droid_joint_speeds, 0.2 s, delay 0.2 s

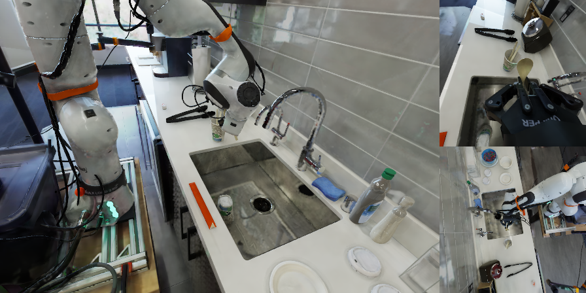R joints 19 0 -18 -143 73 132 28, 498 140 363, 23 72 -66, 96 -4 29, 15. Camera 123 -592 803, 34 75 -57, 93 -37 6

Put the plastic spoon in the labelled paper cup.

[0.11, 0.06, 0.11, 0.07, 0.29, -0.04, 0.30, 1.00]
